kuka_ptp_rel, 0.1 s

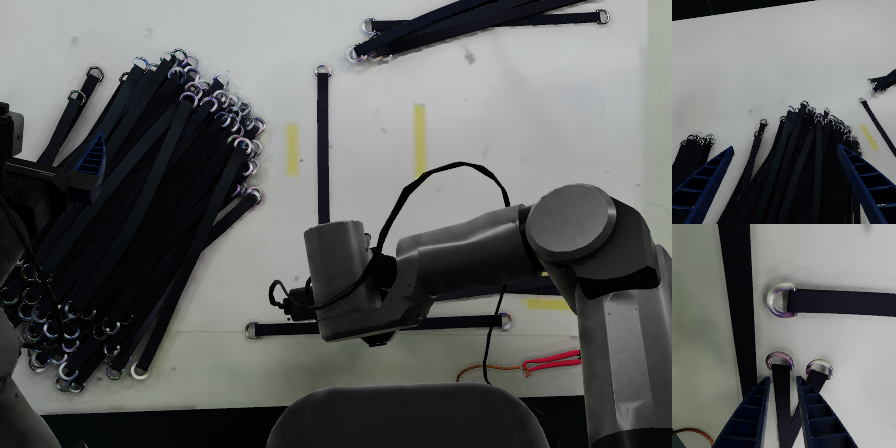R joints -74 -21 99 -91 118 -75 92, 250 -65 13, 2 -18 -98, 100 7 1, 25. L joints -6 14 33 -126 -137 -83 -63, 431 321 250, 78 -22 -59, -25 -97 2, 102. Camera 144 8 1172, 18 -1 -98, -4 -100 0

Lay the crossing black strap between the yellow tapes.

R: PTP_REL {A1 -0.02, A2 0.02, A3 0.00, A4 -0.04, A5 -0.03, A6 -0.03, A7 0.08}
R: GRIP(22.0)
